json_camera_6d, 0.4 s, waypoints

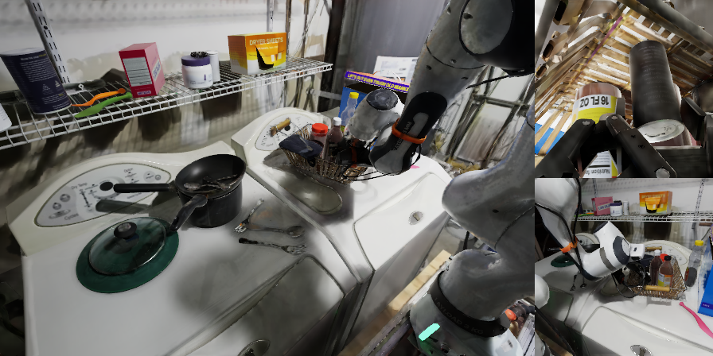R 270 -72 949, -2 35 94, -100 -5 0, 56. Camera 557, 3 -81 -58
{"arm": {"position": [0.270, -0.072, 0.949], "rotation": [-0.049, 0.934, -0.354, -0.999, -0.053, -0.002], "gripper": 0.056}}

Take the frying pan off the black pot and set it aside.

{"arm": {"position": [0.264, -0.090, 0.891], "rotation": [-0.056, 0.931, -0.362, -0.998, -0.061, -0.002], "gripper": 0.056}}
